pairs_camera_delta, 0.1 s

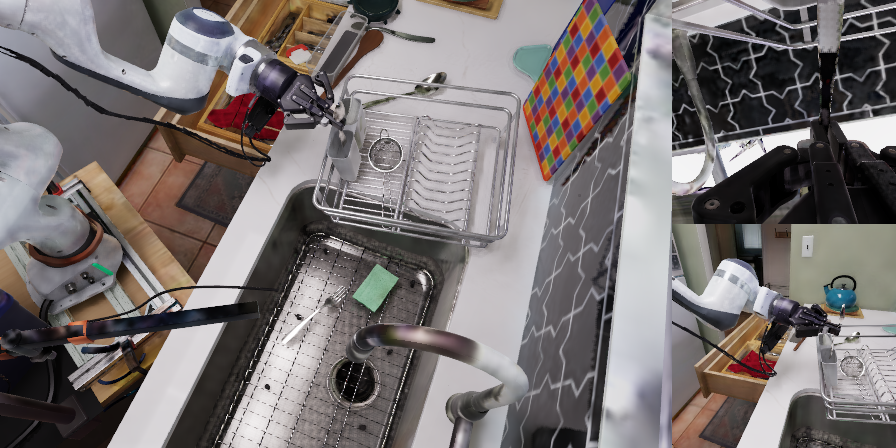R 3 -190 856, 82 57 -10, 57 -81 13, 7. Camera 1135, 0 -45 -89

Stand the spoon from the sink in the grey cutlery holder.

position x=+6 y=+11 z=+40 rotation rx=+0.2 ry=-1.0 rz=+0.1 grip=-7
